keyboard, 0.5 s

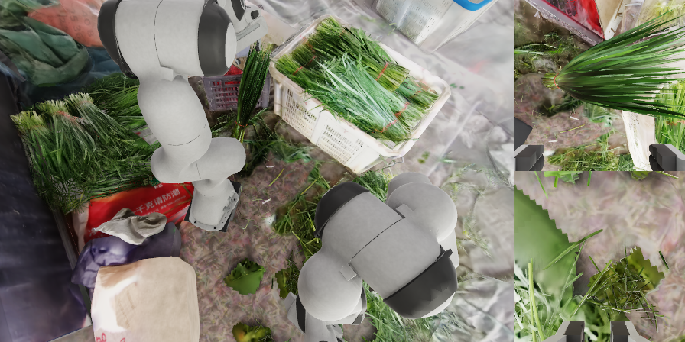R 203 980 -164, 11 98 19, -84 -1 54, 18. L -27 702 731, 30 93 -21, 81 -14 56, 78. Camera 1160, 1 94 35, 100 -1 0

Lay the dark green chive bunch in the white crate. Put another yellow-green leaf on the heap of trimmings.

R> a86 r15 w100 i1 e2 l1 L> a33 f42 s8 k10 q28 l7
